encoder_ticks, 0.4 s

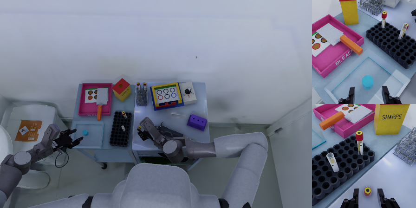R joints 69 33 -109 -119 82 10 -47, 369 76 55, 57 58 -58, 72 -70 0, 31. L joints -38 115 83 -112 -68 -19 -34, 314 384 101, 58 -57 -57, -70 -71 0, 47. Camera 30 -1 1134, 40 1 -92, 2 -100 0
2836,2429,811,694,2980,2166,1518,31,1616,3360,2991,777,1279,1828,1666,47

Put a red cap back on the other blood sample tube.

2816,2424,812,707,2964,2155,1516,32,1616,3360,2991,777,1279,1828,1666,48
